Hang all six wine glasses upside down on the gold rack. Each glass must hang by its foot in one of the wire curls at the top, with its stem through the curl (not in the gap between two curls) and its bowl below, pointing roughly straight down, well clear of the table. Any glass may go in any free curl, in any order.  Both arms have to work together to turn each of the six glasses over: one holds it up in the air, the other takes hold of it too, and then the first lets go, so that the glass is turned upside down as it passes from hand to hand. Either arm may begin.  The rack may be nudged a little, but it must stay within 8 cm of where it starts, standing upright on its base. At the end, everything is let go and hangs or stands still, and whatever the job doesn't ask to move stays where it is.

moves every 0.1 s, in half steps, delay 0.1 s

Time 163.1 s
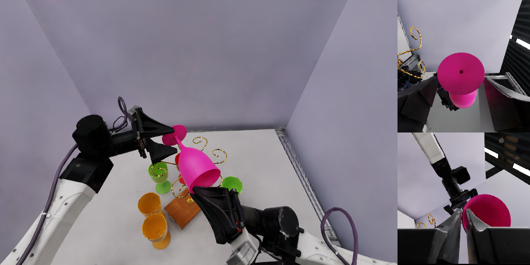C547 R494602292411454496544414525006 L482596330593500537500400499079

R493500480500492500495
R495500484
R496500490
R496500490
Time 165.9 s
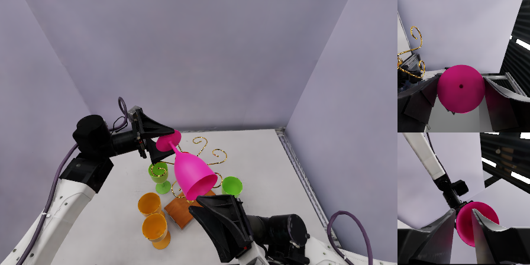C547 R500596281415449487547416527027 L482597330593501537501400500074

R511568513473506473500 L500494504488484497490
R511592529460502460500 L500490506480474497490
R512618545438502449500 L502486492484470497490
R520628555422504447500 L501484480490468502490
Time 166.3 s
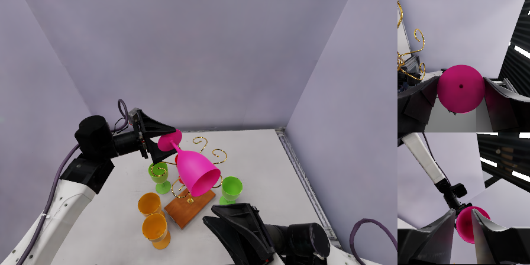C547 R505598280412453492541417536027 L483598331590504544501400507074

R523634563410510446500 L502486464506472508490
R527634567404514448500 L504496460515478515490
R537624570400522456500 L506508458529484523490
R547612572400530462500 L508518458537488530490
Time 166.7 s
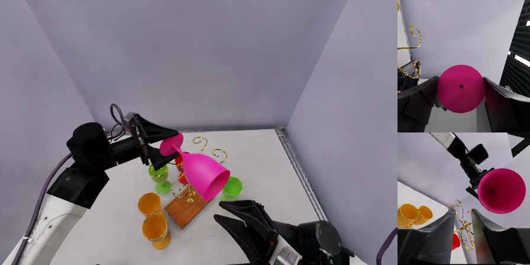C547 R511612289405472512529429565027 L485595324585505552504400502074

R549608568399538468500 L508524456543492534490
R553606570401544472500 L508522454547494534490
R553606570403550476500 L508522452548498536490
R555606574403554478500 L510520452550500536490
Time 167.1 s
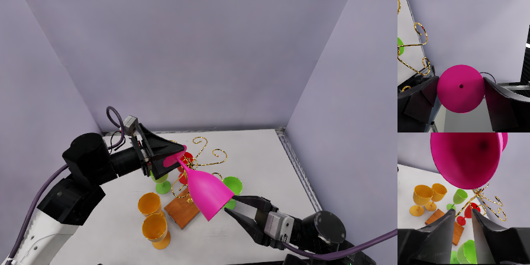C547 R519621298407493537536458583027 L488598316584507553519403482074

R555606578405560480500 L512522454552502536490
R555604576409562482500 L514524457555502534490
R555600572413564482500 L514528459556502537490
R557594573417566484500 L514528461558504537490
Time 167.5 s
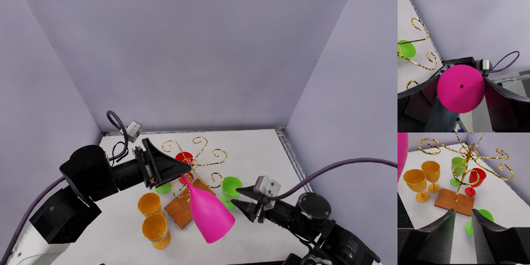C547 R525633310421521558558491581027 L491601307586508550532415459074

R557592575421568482500 L514528465562504539490
R557592575423570483500 L511534470564504539490
R555594574427568479500 L511544474568504543490
R555592572431568475500 L509550480572506547490
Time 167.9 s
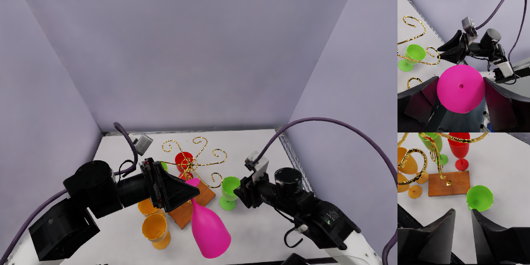C547 R531645322445551566581513558027 L495607300588511546542436435074

R553588570439560469500 L507554488576506551490
R551584566445554466500 L504556494580506554490
R546570554458542464500 L500554502574504549490
R542556544467532467500 L498548506568504545490
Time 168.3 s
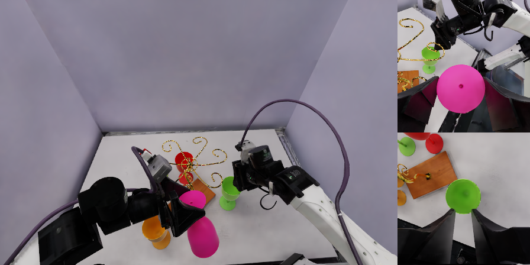C547 R535659336473578556595512529027 L498618295588519544547477415074

R537538526477522473500 L493528512553500532490
R533526513485516479500 L491512512539500522490
R530514501491510484500 L491498512526498511490
R526508497495508488500 L494494510516498505490
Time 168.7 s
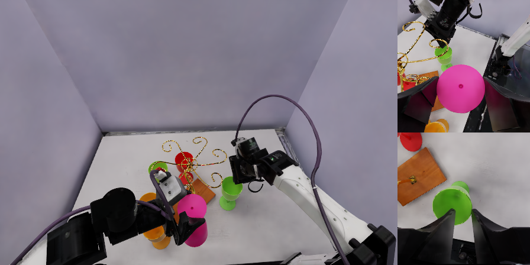C547 R536662339481583552597507523027 L497621297586522546548497412074

R522506497496506490500 L496494506510498500490
R520508497496504492500 L496494502508500498490
R518506497496504492500 L498494502506500498490
R518506497496504492500 L498492500506500496490
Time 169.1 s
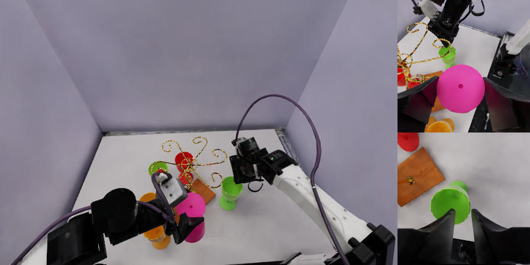C547 R537662339483584552597506522027 L496622297586522547548500412074

R516506497496504492500 L500488502
R512504499496502494500 L502488500
R508504500 L502490502
R504502502 L502492502
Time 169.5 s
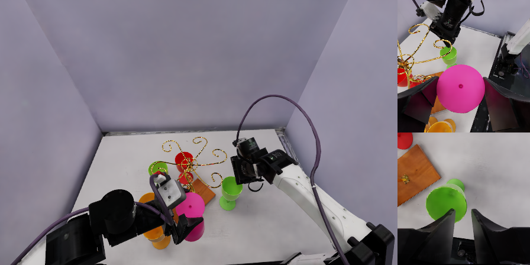C547 R539663339487585551598503520027 L496621297586520547548501412074

L502496500
hold
hold
hold
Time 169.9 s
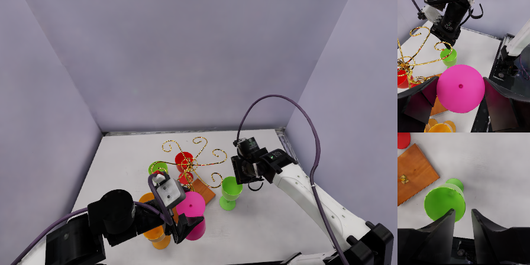C547 R539663339487585551598503520027 L496620298586519547548501412074

hold
L502500504
R498502500 L502500508500498500490
R498508500 L505498526500492500490
R498512500 L510496540500490500490
R500518502 L511496559500486500490
R500524502 L511492569500482500490
R500530500 L509484568502484498490
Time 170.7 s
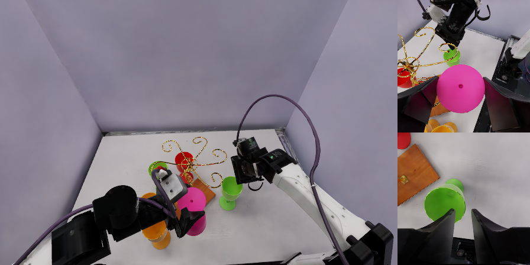C547 R539664339487585551598503521027 L498623305582522553554501416074

R500534500 L505472564504484494490
R500532500 L495466562506484492490
R500530500 L489462558506484492490
R498530500 L480468549504484494490
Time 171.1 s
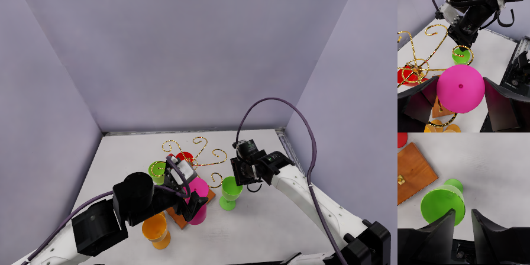C547 R539667339487585550598503521027 L498624313578523558560501420074

R498528500 L472476543504484496490
R500528502502502502500 L465478532502486496490
R500528502 L459480526502486498490
R500528500 L455482514502488498490
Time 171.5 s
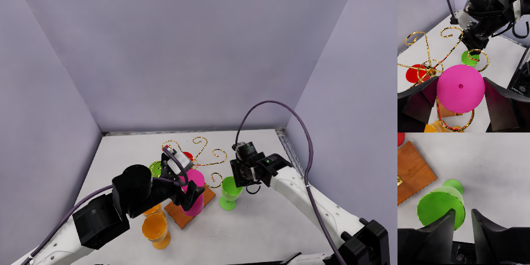C547 R539670340487585550598503521027 L494624319573522564566501425074

R500528500 L452482502502490498490
R500524500 L453488484502494498490
R500522500 L455498474
R500516500 L463512466496500504490
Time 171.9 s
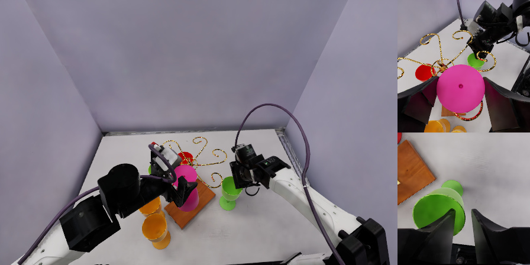C547 R539673340487585551598503521027 L488619318572517567568501427074

R500514500 L470518465494502506490
R502512498502502502473 L481520467494504508490
R502512498500502502473 L489522468494506508490
R502512496500502502483 L499518472494508508490
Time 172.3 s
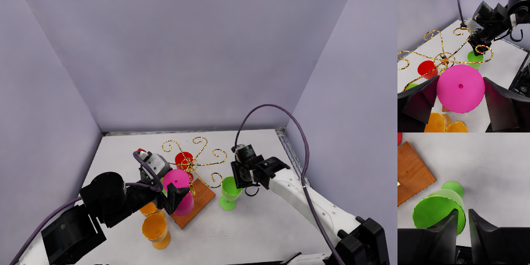C547 R539673340486585552598503521006 L484618314573517567568501426074

R504514494498502500495 L503518476496508506490
R504514494 L511514480496508506490
R502514494 L517510483498508504490
R502514494 L519508487498508504490
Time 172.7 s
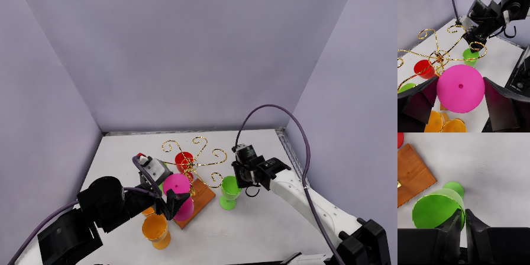C547 R539673340486584552598504520005 L486619310575517564564502423074

R502512494 L520506495498506504490
R502504496 L518506505
R502498496 L518502509
R502474494 L517500513
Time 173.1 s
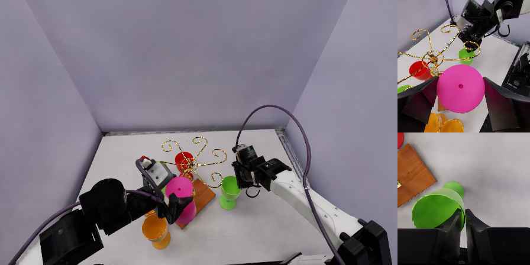C547 R539673340486584553598504520005 L488620309577518562562502422074

R502448494 L515498515
R502436494 L510498510
R500426498 L506502508
R500444498 L504510502
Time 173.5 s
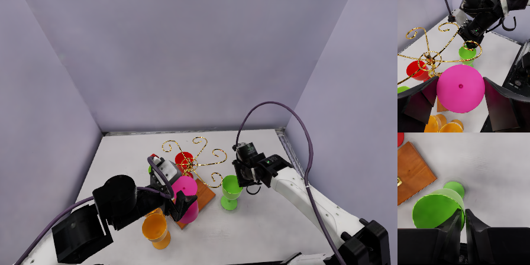C547 R539667340487585551598503520005 L491622311576520561562502422074

R500462496 L502520500
R500476498 L500518500
R498478502 L500508500
R496474506
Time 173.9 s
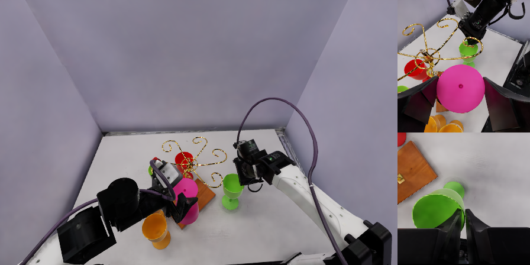C547 R540666339488586549598503520005 L491626311576521561562502422074

R496472508506500504496 L500496500
R496476508506500504496
R498486504
R498492500
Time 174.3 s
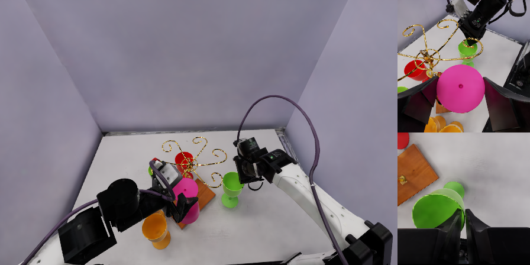C547 R540664340487585551598503520005 L491625312576520561562502422074

R498494500
R498496500
hold
hold
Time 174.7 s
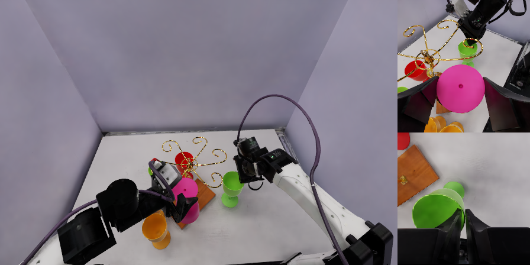C547 R540663340487585551598503520005 L491625311577519561562502422074

hold
L500500500498500502514
L500500500498500502505
hold
hold
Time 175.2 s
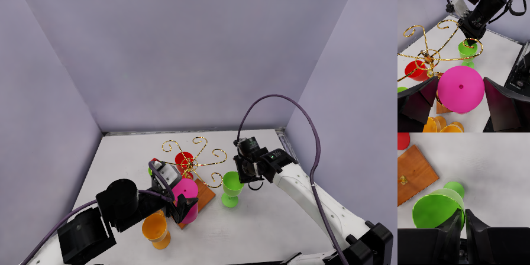C547 R540663340487585551598503520005 L491625311577519561562502422078

hold
hold
hold
hold
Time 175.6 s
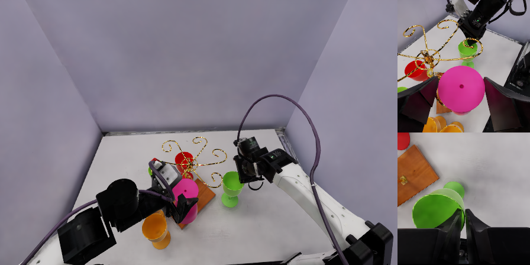C547 R540663340487585551598503520005 L491625312576520561562502422078

L500492498
L500484498
L500468500
L500456500
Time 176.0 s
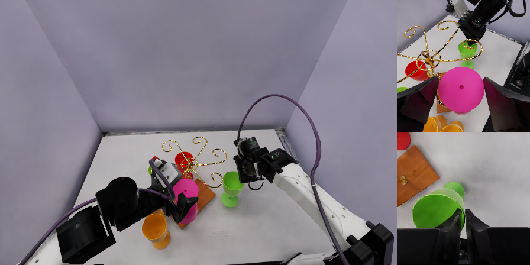C547 R540663340487585551598503520005 L491623312576520561562502422078

R506486504508502502496 L498452506498498496500
R512474509516504507496 L497458514494496492500
R527438521539508516496 L497460532487490479500
R537414532557510523496 L500458548477488469500
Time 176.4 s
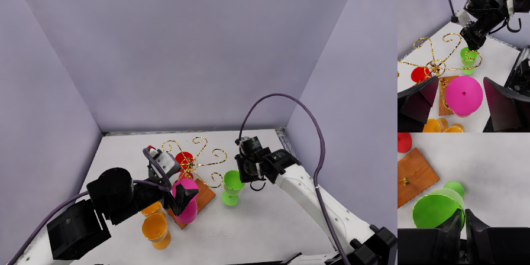C547 R542657341485578560598506517005 L490613315575516564565498424078

R542396536571510525496 L503452560466486454500
R538382544581510526496 L507446566460486444500
R526376549585506526496 L511446565455490436500
R518374551585504526496 L513444561453492430500
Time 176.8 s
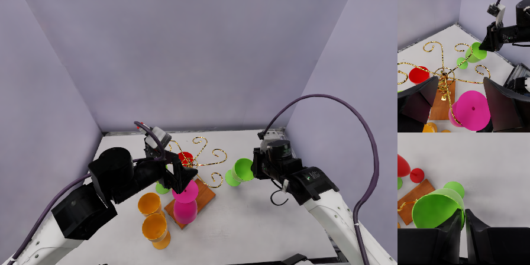C547 R550641342482551584598514512005 L489610326571515569570475433078

R502368546585496528496 L515446561449496428500
R490360542587490530496 L517448561445500426500
R471358529587480528496 L517452559443504425500
R455356518587472528496 L518454557441506425500
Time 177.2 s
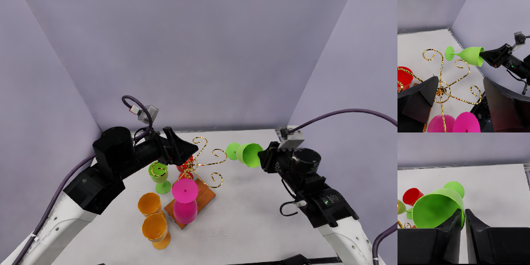C547 R552624346478513597596522519005 L490605338570511570560438450078

R436360505583462526496 L518456553441510425500
R426364493581456524496 L516456553441512425500
R419374478579450518496 L514456553441514427500
R413384468578446511496 L512458553441516427500
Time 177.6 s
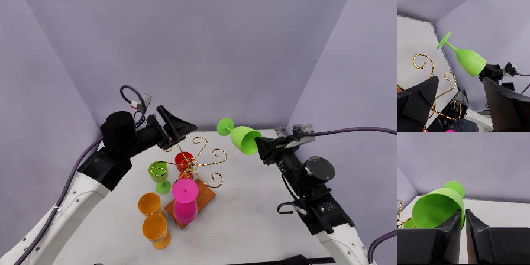C547 R544606346463475589588521543005 L491603349573509567536411473078

R419406464568448507496 L510458542449518436500
R424422461562452503496 L508460534456518444500
R439452467544464500496 L507462516470516459500
R453476476530474499496 L506462504481512469500
